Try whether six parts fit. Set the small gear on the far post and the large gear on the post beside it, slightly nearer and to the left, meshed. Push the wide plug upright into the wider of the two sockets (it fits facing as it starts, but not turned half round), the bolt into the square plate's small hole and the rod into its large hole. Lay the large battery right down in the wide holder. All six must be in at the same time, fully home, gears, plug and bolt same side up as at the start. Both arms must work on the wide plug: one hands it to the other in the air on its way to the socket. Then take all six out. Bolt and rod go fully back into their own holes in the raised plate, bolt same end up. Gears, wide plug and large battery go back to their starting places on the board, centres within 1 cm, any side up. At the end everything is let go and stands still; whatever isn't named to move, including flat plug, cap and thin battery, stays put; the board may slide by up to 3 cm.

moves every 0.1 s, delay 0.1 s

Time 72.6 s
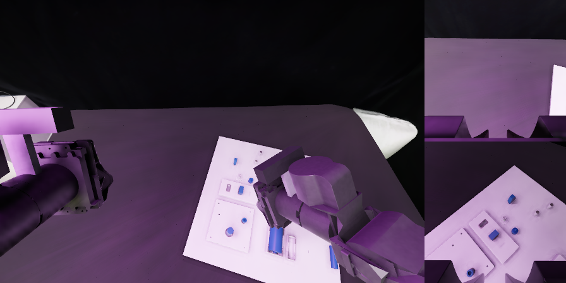C557 R534616281467578553587504549028 L450581282495567574600502504025

R539511513485510492500
R537511512486509492500
R538512513485509493500
R538513513485510493500
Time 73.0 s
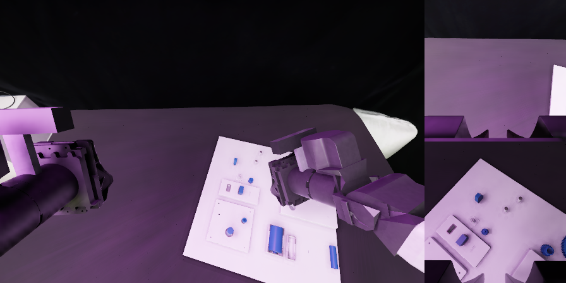C557 R545617290477584550593504536028 L450581282495567574600502504025

R538513513485510493500
R534513510486509493500
R529512505487507494500
R525511502488506494500
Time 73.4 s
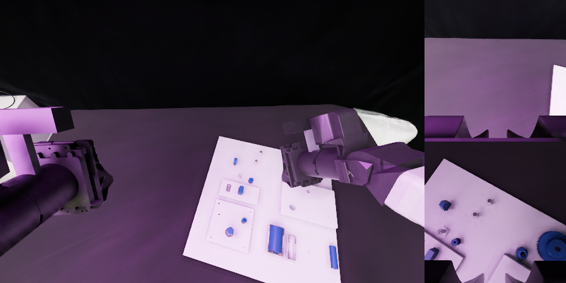C557 R554620298485588545597504524028 L450581282495567574600502504025

R522510499489506494500
R520509498490505495500
R517508496490504495500
R516508496491504496500
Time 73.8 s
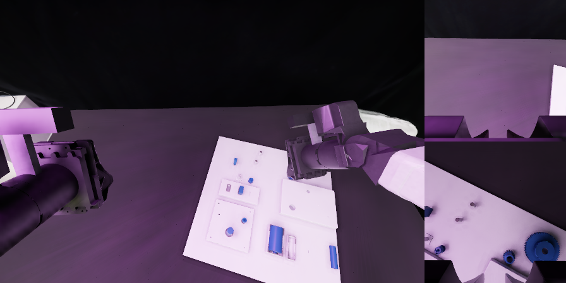C557 R559621301489590542598503519028 L450581282495567574600502504025

R515507496491503496500
R514507495492503496500
R514507495492504496500
R512507495492503496500
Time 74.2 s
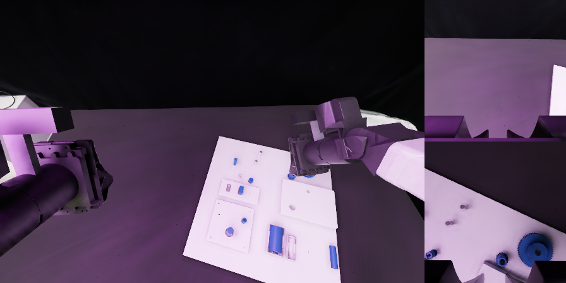C557 R561622303491591540599503516028 L450581282495567574600502504025

R510506494492502496500
R508505492493502496500
R507505491493501497500
R507505490493501497500
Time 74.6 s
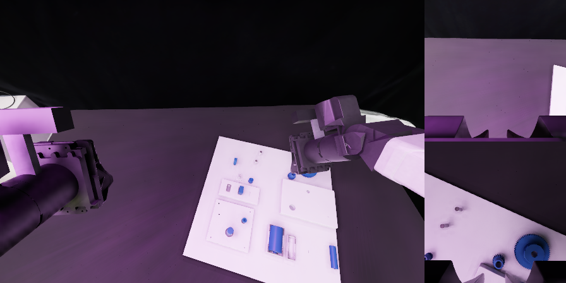C557 R562623303492592539599502515028 L450581282495567574600502504025

R507505490494501497500
R506504492495501497500
R505503493496500498500
R503502496
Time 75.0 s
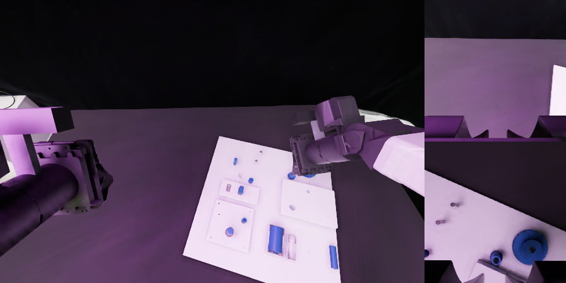C557 R563623301494593535599501514028 L450581282495567574600502504025

R501501499
hold
R499499502
hold
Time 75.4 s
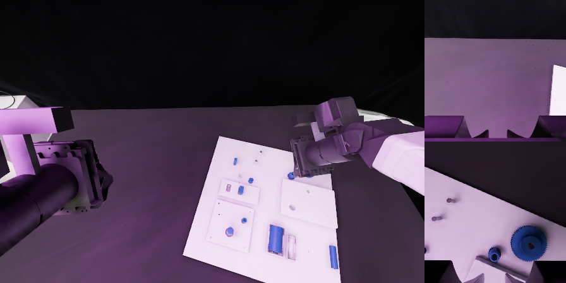C557 R564624301495594534599500513028 L450581282495567574600502504025

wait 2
R498505505
R497510509502499500500
R497510508
R497511509
R497511508
R498513507
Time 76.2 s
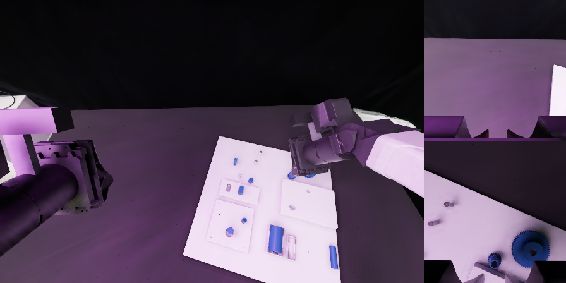C557 R564627303495594535599500513028 L450581282495567574600502504025

R498513505
R498513504
R498511502
R499512500
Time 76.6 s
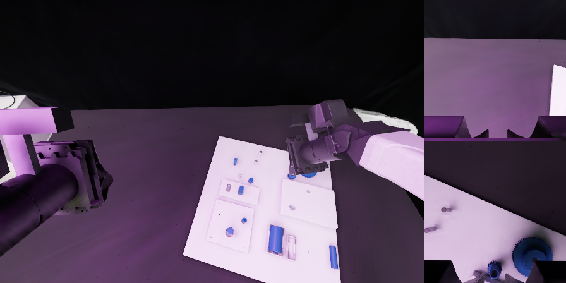C557 R563629305495593536599500513028 L450581282495567574600502504025

R499514497499499500500
R500513496
R499511495
R499509495
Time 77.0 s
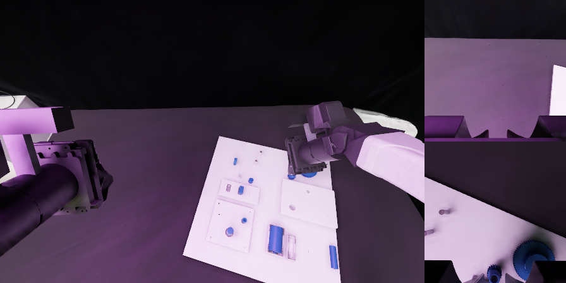C557 R563631305495593536599500514028 L450581282495567574600502504025

R499507496
R499507496
R499507496
R499506496
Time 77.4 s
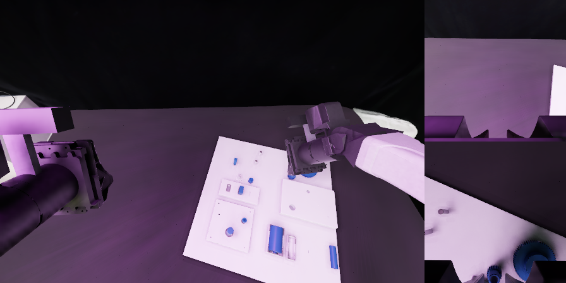C557 R563631305495593535599500514028 L450581282495567574600502504025

R499504497
R499502499
hold
hold
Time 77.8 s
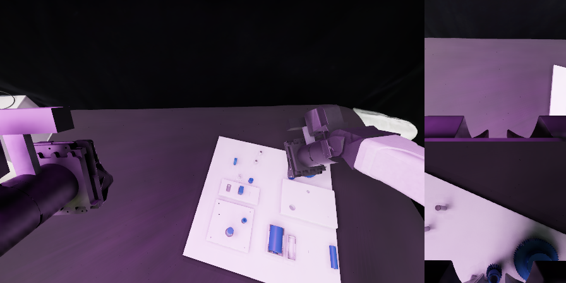C557 R564632304495594535599500514028 L450581282495567574600502504025

hold
hold
hold
R500500500499500500472
R500500500500500500472
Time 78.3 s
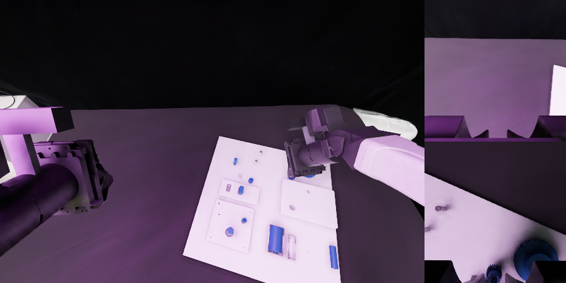C557 R564632304495594535599500514015 L450581282495567574600502504025

R500500500500500500485
R500500500500500500488
R500500500500500500488
R500500500500500500488
R500491501501500500490
R500483502503500500490
R492481508503499500490
R485479513502497500490
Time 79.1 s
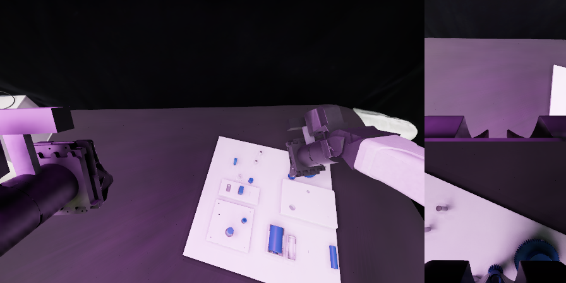C557 R563632304494594535599501514013 L450581282495567574600502504025

R475475523505495501490
R468477529506494501490
R466482527505494501490
R477489517502497501490
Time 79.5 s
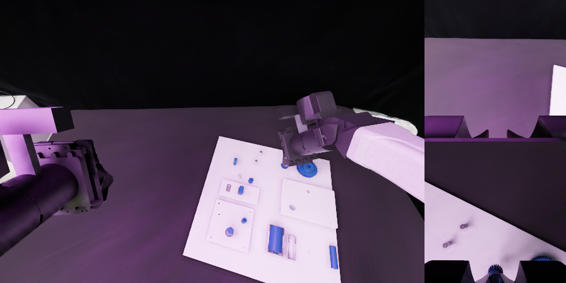C557 R554626313491591540598501521013 L450581282495567574600502504025

R480491515502497500490
R482493514502498500490
R481493516503498501490
R480492515503497501490
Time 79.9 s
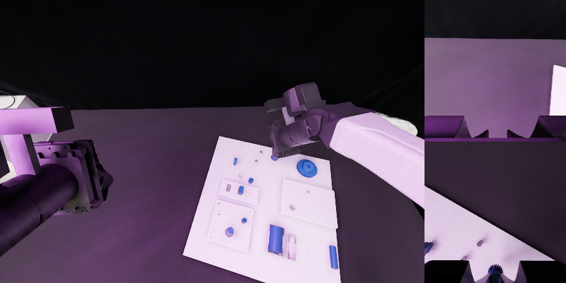C557 R548625318489590542597501525013 L450581282495567574600502504025

R484492513503498501490
R489492511
R491494508502499500490
R491497507
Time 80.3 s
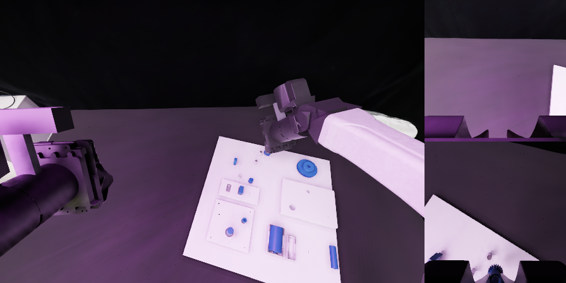C557 R545625322487589544596501527013 L450581282495567574600502504025

R491498506502499500490
R491499507
R492497507
R494498507
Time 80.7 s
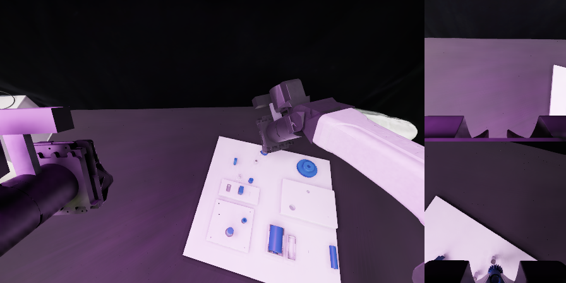C557 R543626322487589543596501528013 L450581282495567574600502504025

R496498507
R497496506503500501490
R497495506503500501490
R497496505
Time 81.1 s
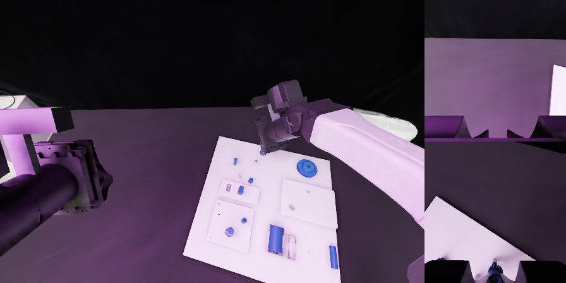C557 R542627323486589544596501529013 L450581282495567574600502504025

R497496505
R498496504
R498496504
R498496504
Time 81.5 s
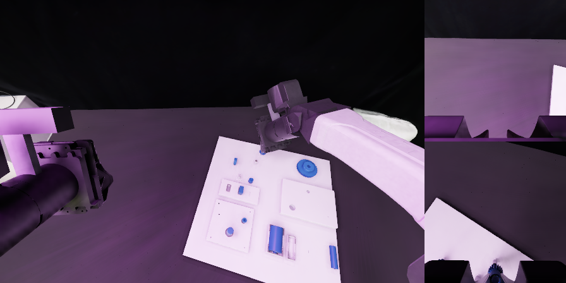C557 R542626323486589544596501529013 L450581282495567574600502504025

R498496503
R498497502
R498497502
hold
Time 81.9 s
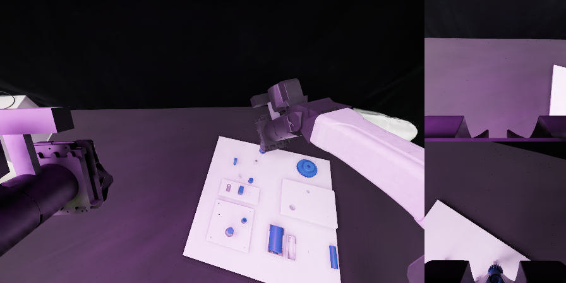C557 R542626324486588545596501529013 L450581282495567574600502504025

hold
hold
R501502499
R501502498
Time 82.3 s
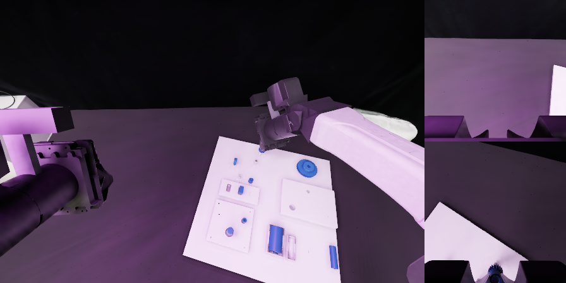C557 R541625324486588546596501529013 L450581282495567574600502504025

R501502498
R501502498
R501502499
R501502499
R501502499
R501502498
R502502498
R502503497
R502504497498501499490
R502506497
R502506498
R501507498
R501507498498500499490
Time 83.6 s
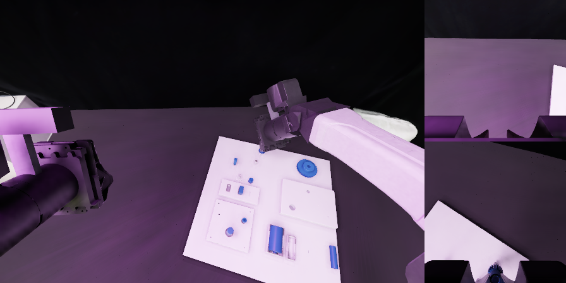C557 R541626324486588545596500529013 L450581282495567574600502504025

R501508498
R501508498
R501506500
R500505500
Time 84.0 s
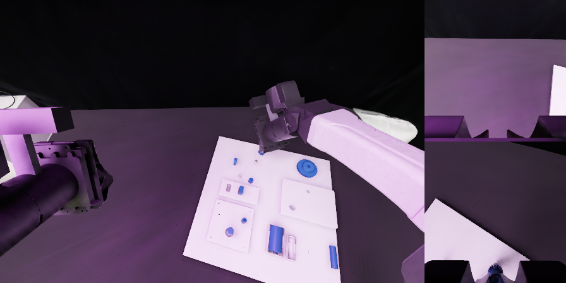C557 R542628324486589544596500529013 L450581282495567574600502504025

R500505501
R500504502
R500504501
R500503500
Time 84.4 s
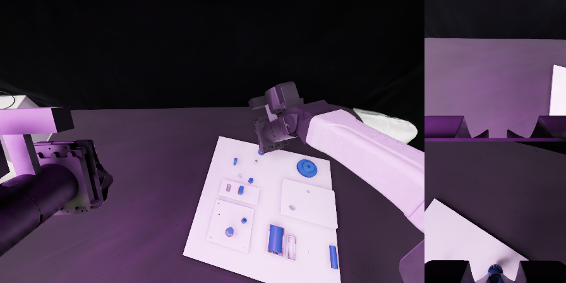C557 R541629324486589544596500529013 L450581282495567574600502504025

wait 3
R500504500
R500507501
R500508501
R500508501498500499490
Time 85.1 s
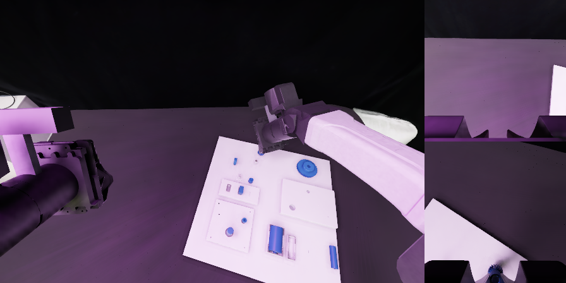C557 R541630324487589543596500529013 L450581282495567574600502504025

R500506501497500499490
R500504501497501499490
R500501500496501499490
R501501500496501499490
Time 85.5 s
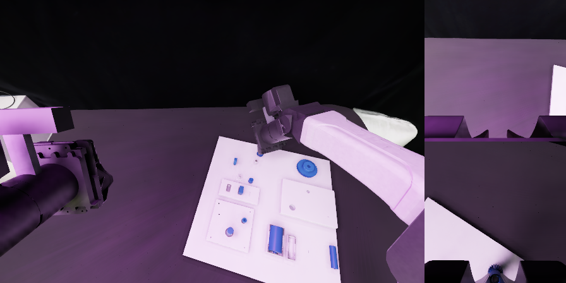C557 R541632325487590541596500529013 L450581282495567574600502504025

R501501500496501499490
R501501500497501499490
hold
hold
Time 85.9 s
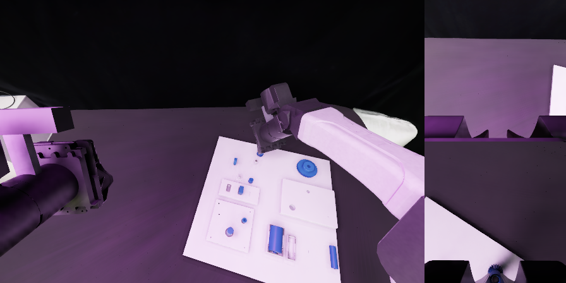C557 R541632325488592538596500529013 L450581282495567574600502504025

hold
hold
R500500500500500500516
R500499500500500500517
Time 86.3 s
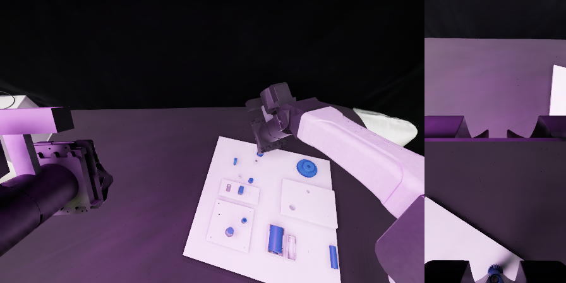C557 R541632325488592538596500529013 L450581282495567574600502504025

R500499500500500500516
R500497500
R499485501503500501500
R499473502505500502500
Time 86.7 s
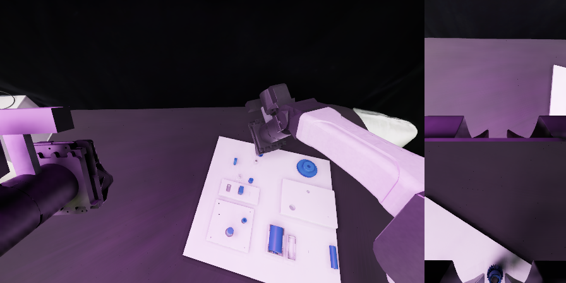C557 R541633325489592537596500529027 L450581282495567574600502504025

R501466500505500502500
R503458498505501502500
R514453493504503502520
R525449490505506502520
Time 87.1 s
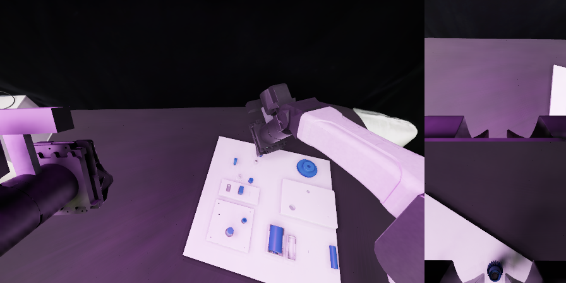C557 R542631323489593536596500528038 L450581282495567574600502504025

R535454486505508502509
R545465482503510501500
R545477481501510501500
R543485480500510500500
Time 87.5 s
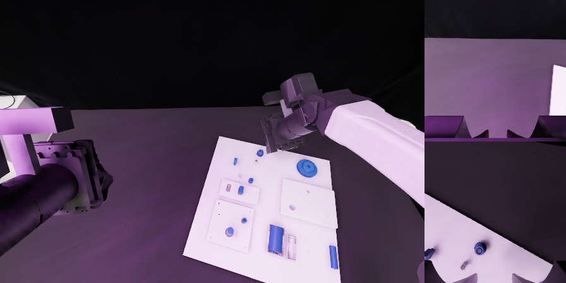C557 R553622319492592539598500520047 L450581282495567574600502504025

R541488479500510501500
R538486480501509501500
R535486485503508501500
R529487489503507501500
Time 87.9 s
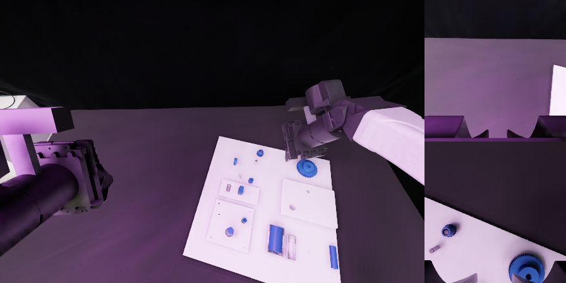C557 R566624312497594534600500509047 L450581282495567574600502504025

R523489491504505501500
R518490494504504501500
R515490495504503501500
R512487498505502501500
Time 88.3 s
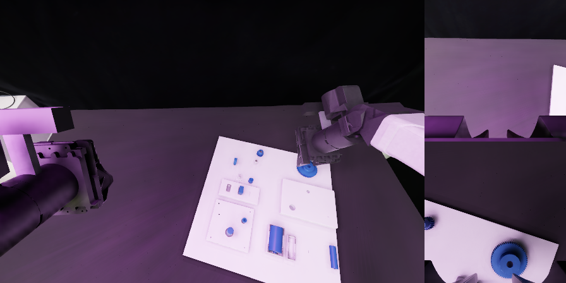C557 R573625309499595532600500504047 L450581282495567574600502504025

R510487499505502501500
R509487499505501501500
R509488499505501501500
R509489498505501501500
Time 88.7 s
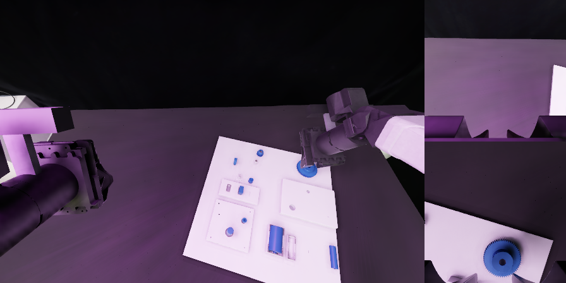C557 R575626308499595531600500501047 L450581282495567574600502504025

R509489498505501501500
R507488500505501501500
R504486502506500501500
R502484503506499501500
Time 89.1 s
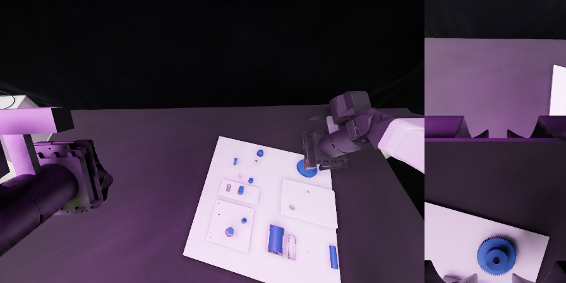C557 R577628307500596530600500500047 L450581282495567574600502504025

R502485502506499501500
R502485502506499501500
R502485502506499501500
R501486502505499501500
R501490503504499500500
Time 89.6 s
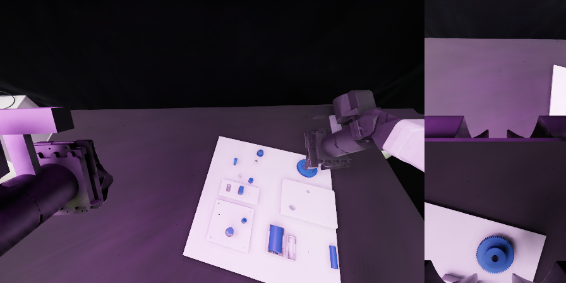C557 R578624307500594533600500499047 L450581282495567574600502504025

R500497501
R499502499
R499504498
R499502499
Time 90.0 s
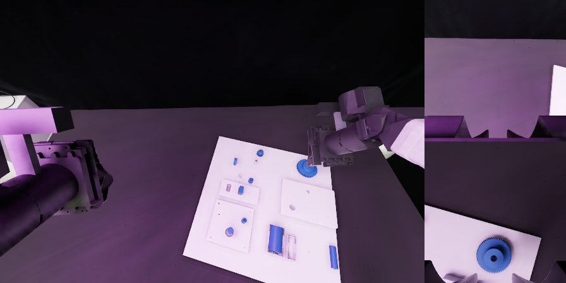C557 R578623308500594535600500500047 L450581282495567574600502504025

R499502499
R499502499
R499502499
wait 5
R499507503
R498512507501500500500
R499511507
R499516508
R499518508
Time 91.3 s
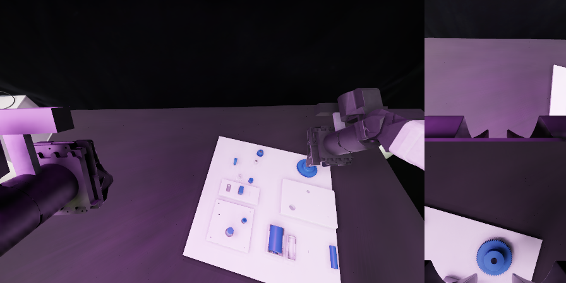C557 R578624309500593537600500500047 L450581282495567574600502504025

R499519507
R499518506
R499516506
R499513506
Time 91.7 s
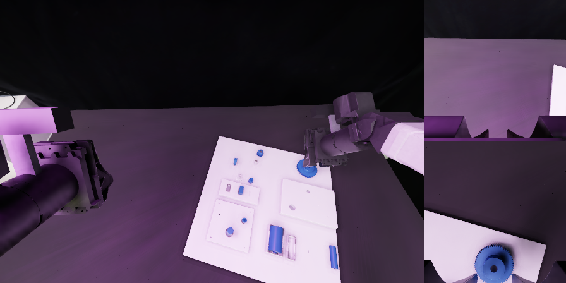C557 R578628310500593536600500500047 L450581282495567574600502504025

R499513504499500501500
R499514502
R499513501
R499511501
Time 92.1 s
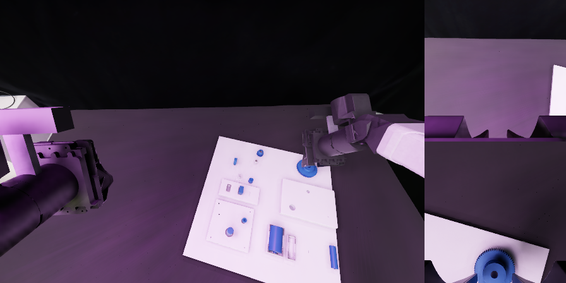C557 R577630311499593536600501501047 L450581282495567574600502504025

R499509501
R499507502
R500507501
R500507501
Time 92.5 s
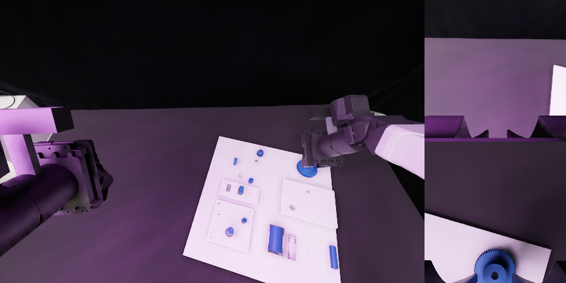C557 R577631311499593536600501501047 L450581282495567574600502504025

R500507501
R499505500
hold
hold
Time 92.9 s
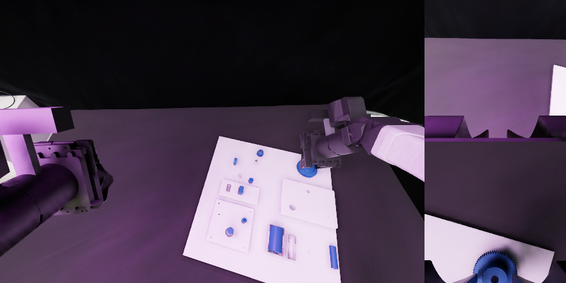C557 R577633311499594535600501501047 L450581282495567574600502504025

hold
hold
R500499500499500500460
R500499500499500500460
R500499500499500500467
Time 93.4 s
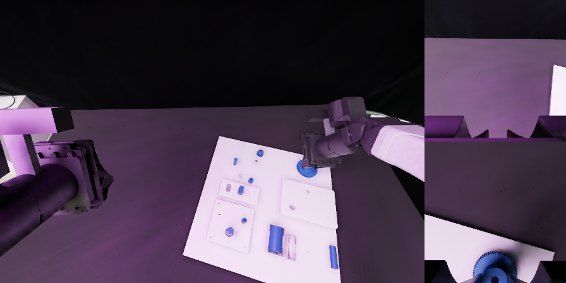C557 R577633311499594535600501501030 L450581282495567574600502504025

R501499500499500499471
R500499500499500499471
R500499500499500499471
R500490501501500500490
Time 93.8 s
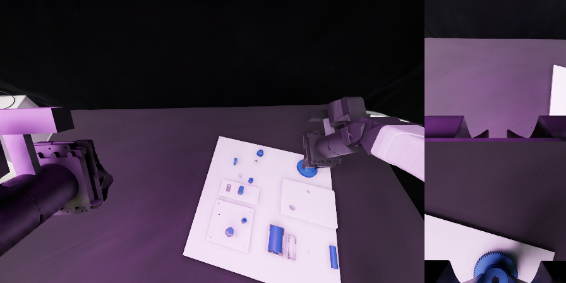C557 R577633311499594535600501501030 L450581282495567574600502504025

R499480502504500500490
R488474504505497500490
R476468505507494500490
R463466508508491501490
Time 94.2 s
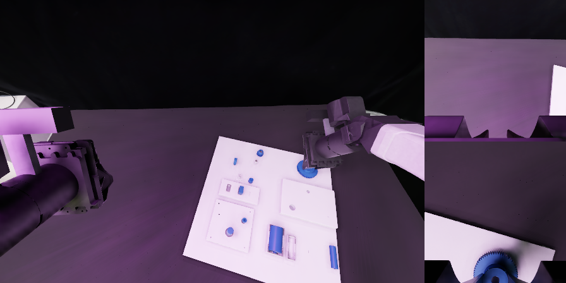C557 R575632310498594534600501502030 L450581282495567574600502504025

R455468509509490501490
R454471509508490501490
R455476508508490501490
R456479508508490501490
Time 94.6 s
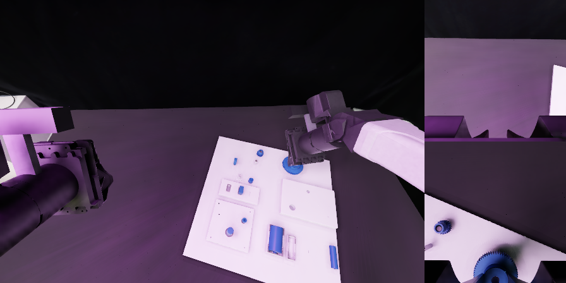C557 R560627312493593537599501516030 L450581282495567574600502504025

R456484508507491501490
R469486508506494501490
R472488509506495501490
R476493509505496501490
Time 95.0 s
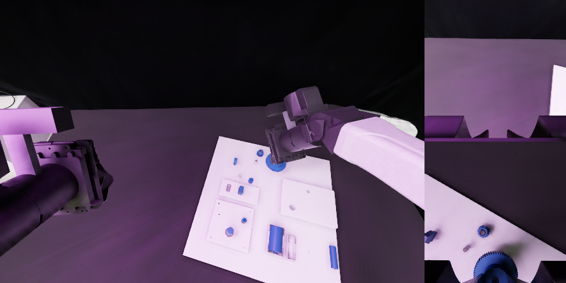C557 R548624313488591540596501526030 L450581282495567574600502504025

R475497508505495501490
R476498508505496501490
R478496508505496501490
R484494509505497501490
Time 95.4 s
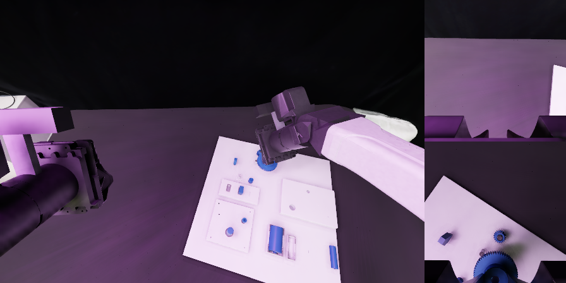C557 R541625313486591539595501531030 L450581282495567574600502504025

R488495511505498502490
R490497510505499502490
R489499509505499501490
R488500509505498501490
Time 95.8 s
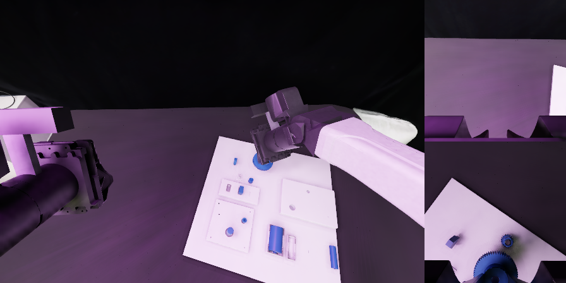C557 R539625314485590540594501533030 L450581282495567574600502504025

R489499508505498501490
R492500507504499501490
R495501507504500501490
R496500506504500501490
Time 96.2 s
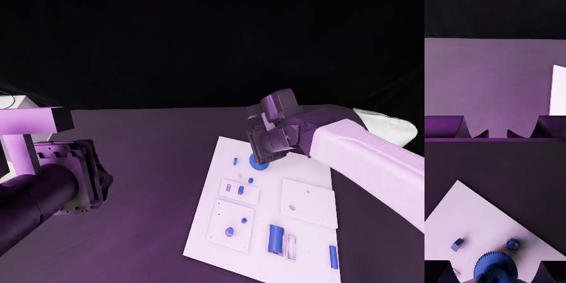C557 R537626314484590541594501534030 L450581282495567574600502504025

R497500505503500501490
R497501504
R498501503
R498501503
